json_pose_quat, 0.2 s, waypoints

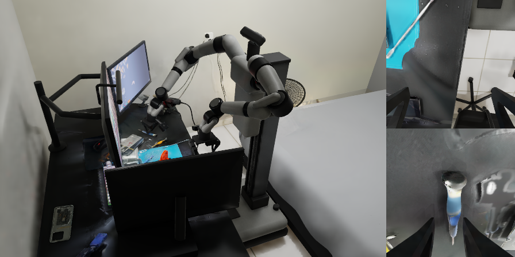R 476 -246 24, 14 -21 -97, 80 60 -2, 31. L 310 187 135, 1 1 -100, -100 -3 -1, 89. Camera 765 1258 1070, -29 -77 -56, -94 35 0
{"right": {"position": [0.476, -0.246, 0.024], "rotation": [0.110, 0.440, 0.889, -0.063], "gripper": 0.031}, "left": {"position": [0.310, 0.187, 0.135], "rotation": [0.007, -0.716, 0.698, 0.000], "gripper": 0.089}}

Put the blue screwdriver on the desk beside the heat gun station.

{"right": {"position": [0.478, -0.244, 0.019], "rotation": [0.116, 0.436, 0.891, -0.058], "gripper": 0.033}}
